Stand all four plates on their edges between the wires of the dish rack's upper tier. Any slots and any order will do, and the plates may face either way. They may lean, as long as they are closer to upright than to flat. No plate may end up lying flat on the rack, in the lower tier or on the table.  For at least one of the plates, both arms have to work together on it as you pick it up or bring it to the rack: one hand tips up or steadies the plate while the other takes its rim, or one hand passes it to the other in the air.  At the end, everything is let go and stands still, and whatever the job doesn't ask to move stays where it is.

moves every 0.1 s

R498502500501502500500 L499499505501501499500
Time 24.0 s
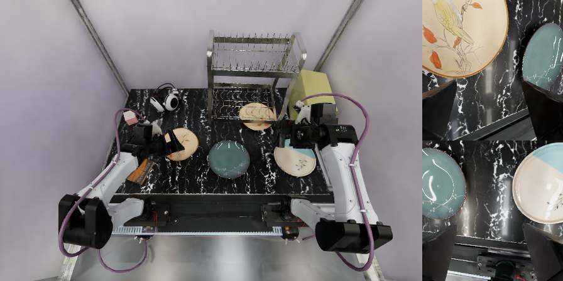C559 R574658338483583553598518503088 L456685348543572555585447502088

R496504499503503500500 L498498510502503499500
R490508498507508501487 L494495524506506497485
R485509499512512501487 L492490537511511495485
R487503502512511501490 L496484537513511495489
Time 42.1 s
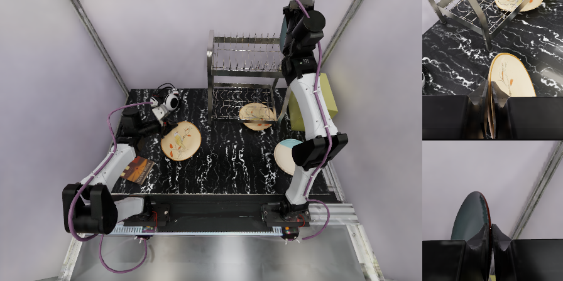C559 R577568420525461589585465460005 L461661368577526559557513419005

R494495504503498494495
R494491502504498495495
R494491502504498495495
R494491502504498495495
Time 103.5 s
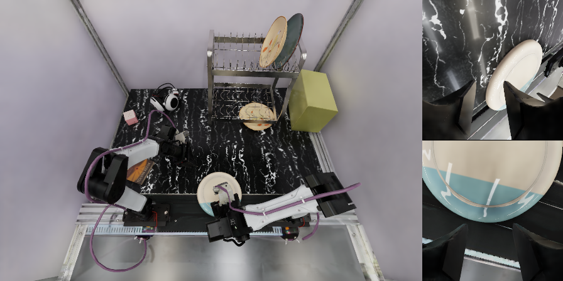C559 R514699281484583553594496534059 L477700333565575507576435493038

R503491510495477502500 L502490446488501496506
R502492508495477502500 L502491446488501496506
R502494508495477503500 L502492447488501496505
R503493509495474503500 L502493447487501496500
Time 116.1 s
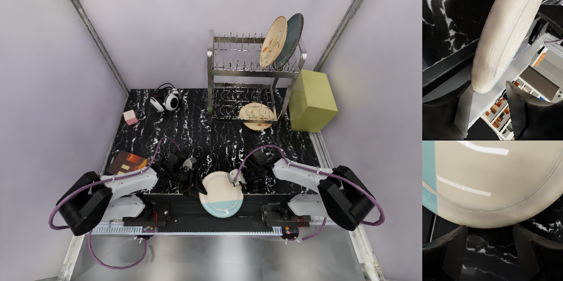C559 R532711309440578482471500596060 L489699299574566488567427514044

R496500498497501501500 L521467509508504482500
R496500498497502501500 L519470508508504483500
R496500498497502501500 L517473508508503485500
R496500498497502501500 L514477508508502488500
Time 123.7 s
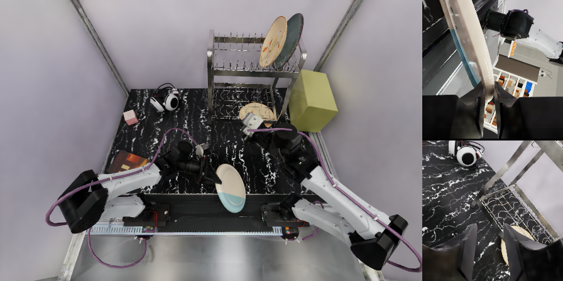C559 R526636350435512575563454562036 L507675305592539491540408506012

R492457498510497510500
R493468498508497508500
R496482498505498505500
R498493499502499502500
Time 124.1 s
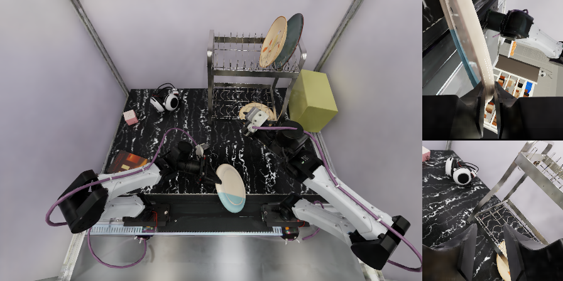C559 R525627350434502575566454560036 L507675305592539491540408506012

hold
R499502499
R500502499
R500502500
R501502500
R501502500
R501502500
R501502500
R501502500
R501502500
R501502500 L501494501
L502489502
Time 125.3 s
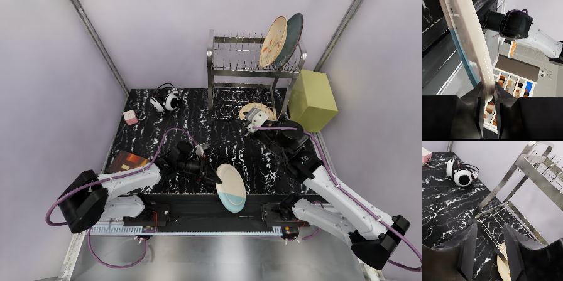C559 R524627350433501574565454560036 L508675305592539491539408505012

L503480504
L505471506
L505463507
L505460508
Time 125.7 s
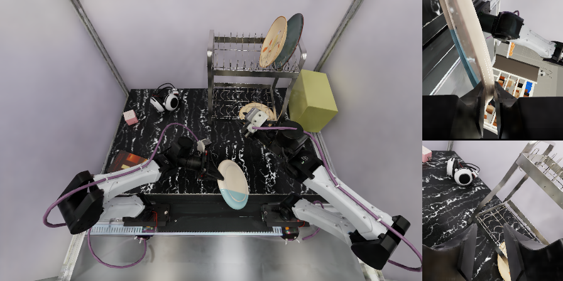C559 R525627350433502574565454560036 L510667307592537492538407503012

L503462507498499505490
L502466506496498510490
L499474504494497518490
L497484502493495524490
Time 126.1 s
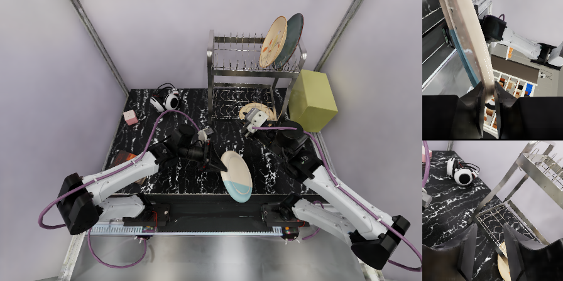C559 R525627350433502574565454560036 L512655310592539493539408503012

L493494501491494530490
L490506498489493535490
L486513497487493538490
L482514497487492538490
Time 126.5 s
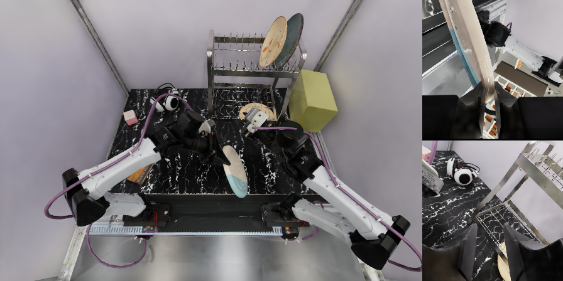C559 R525627350433502574565454560036 L514646313580559497559420509012

L480512500487491537490
L479510501487490536490
L479508506486488535490
L479507510484486534490
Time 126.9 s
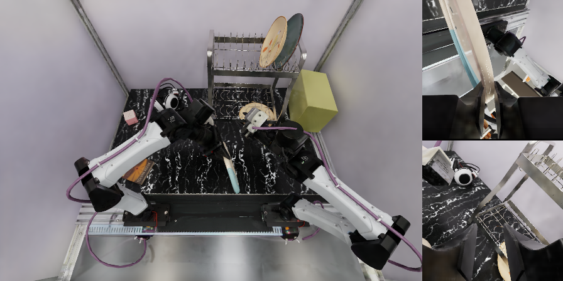C559 R525627350433502574565454560036 L513643318564577500575437519012

L480510518481481530490
L479512525479478526490
L479516531478476519490
L481517535479475513490
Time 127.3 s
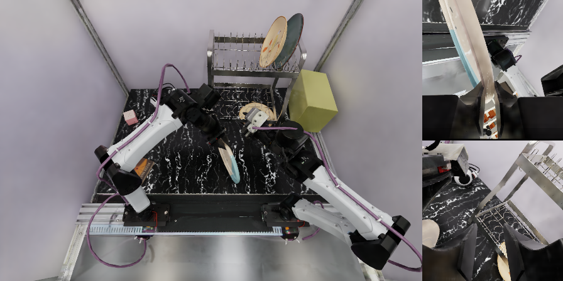C559 R525627350433502574565454560036 L513642330554584501578450538012

L484516525482479509490
L490513523482481504490
L496510524483482500490
L499508522484484498490
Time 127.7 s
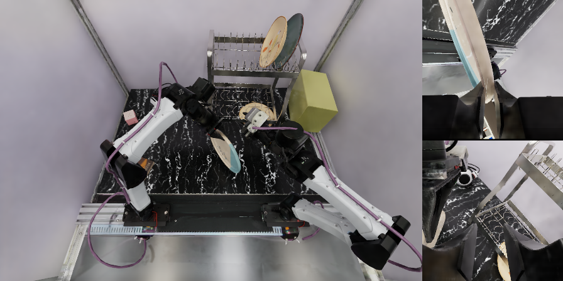C559 R525627350433502574565454560036 L512645341552585504570455556012

L503507528485484494490
L507506531485484492490
L508505525485486491490
R500499500502500501500 L509506528485486490490
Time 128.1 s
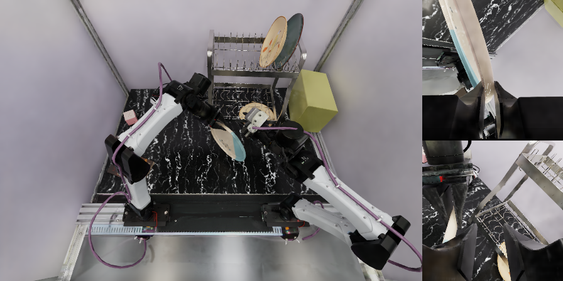C559 R525627350433502574565454560036 L513646351557582508558453566012

R501498499503500502500 L510505527485486489490
R501498499504500502500 L509505525485487488490
R502501500506500502500 L508503521485489489490
R501508502506500502500 L507504516485491490490
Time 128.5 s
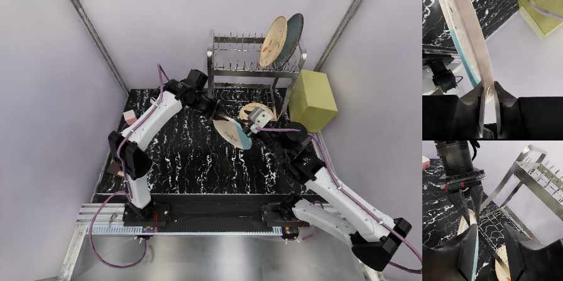C559 R525623349433496574567454558036 L515646362565575513544449574012

R501515504505500501500 L506505510485493492490
R499516504505500500500 L505505506485494493490
R500513504504500500500 L504504502486496494490
R500512505503500500500 L502503499487497495490
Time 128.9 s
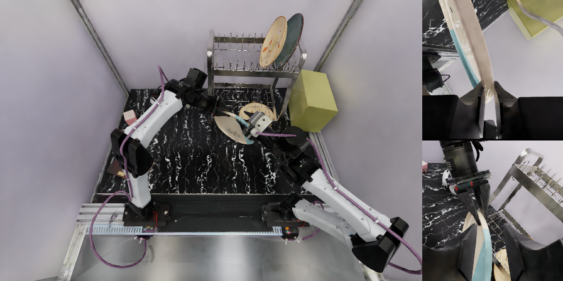C559 R525625349433491574568452556036 L517645367569571515535450579012

R500514506 L501502498488498495490
R500518508 L501502498488498495490
R499521508 L501502498488498495490
R498524509499500497500 L501503498488498496490
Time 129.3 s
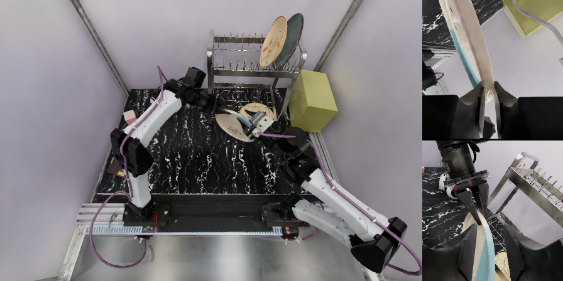C559 R526624350433488573569452554036 L517644369571569516531449580012

R498523507499500497500 L501505496488499497490
R498521506499500497500 L501506495489499498490
R498519504498500497500 L501506494489500498490
R498518504498500497500 L500505493490500498490
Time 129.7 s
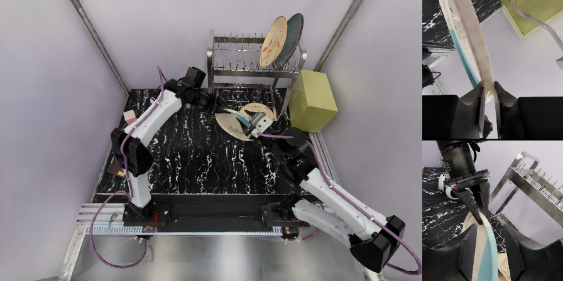C559 R526625351433487573569451554036 L517644370572568516529450582012

R498519504497500497500 L500505493490501498490
R498519504497500497500 L500505493490501499490
R499518504497500497500 L500506493491501499490
R500513502 L499505493492500500490
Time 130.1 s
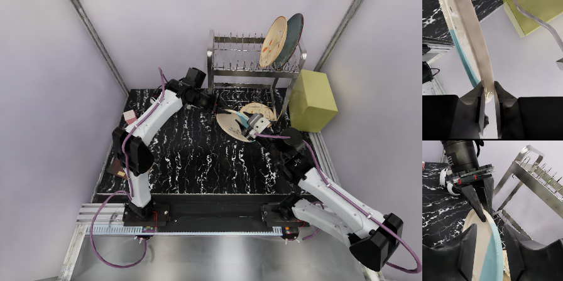C559 R525628352433490573568451555036 L518644370573567513529453583012

R500505501 L498502494495500500490
L498499494497500500490
L498499496
L498499497
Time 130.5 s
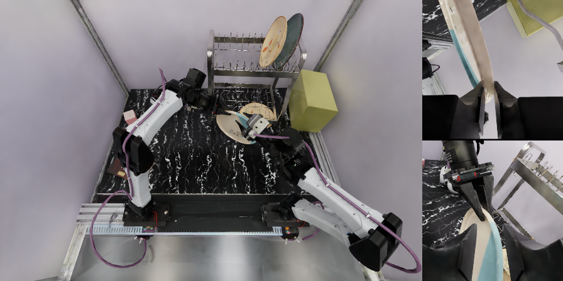C559 R525630352433491574567451555036 L518645369573568510529457586012

L498499498
L499499499
L499498499
L499498499
L499498499
L499498499
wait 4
R501500501501499500500
R502502501501498499500 L499498499
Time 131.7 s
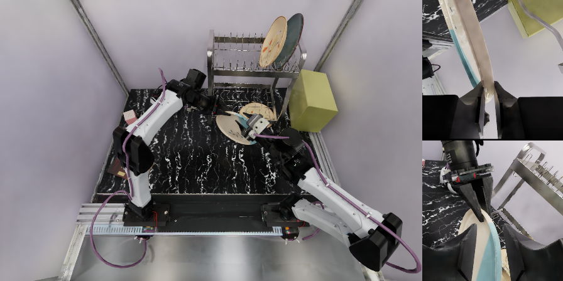C559 R525630352433490573567451555036 L518646368573568509529458586012

R503506504502495498500 L499498500
R505511507502492497500 L500497500
R504516509501491496500 L500497500
R501518508501490496500
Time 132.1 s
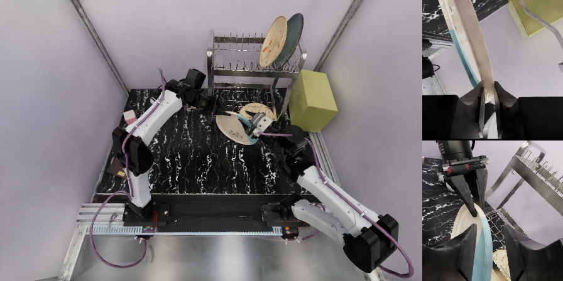C559 R528632356430491571564449557036 L517645368573568509529458586012

R497513502501491497500
R496510501502492498500
R497507501502494499500
R499507503502496500500
